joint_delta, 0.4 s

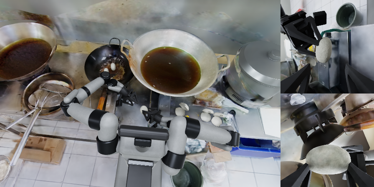R joints -33 74 -89 -133 -126 24 -2, 285 -6 188, 55 80 -23, -67 59 46, 48. L joints -49 56 -54 -99 -28 -78 -32, 310 69 229, -37 -68 -63, 6 67 -74, 52. Camera -177 2 1185, 51 3 -86, 9 -100 1

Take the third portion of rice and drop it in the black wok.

R459454471522507503490498 L500500500500500500500499
